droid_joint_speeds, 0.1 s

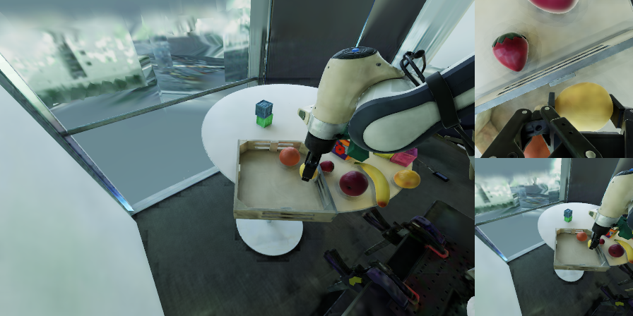R joints -37 19 40 -137 -27 148 -2, 493 44 54, -2 -4 -100, -49 87 -2, 61. Camera 315 438 493, 58 -39 -72, -55 -83 0

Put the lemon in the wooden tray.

[0.00, 0.06, -0.03, -0.01, -0.03, 0.07, -0.04, 0.64]
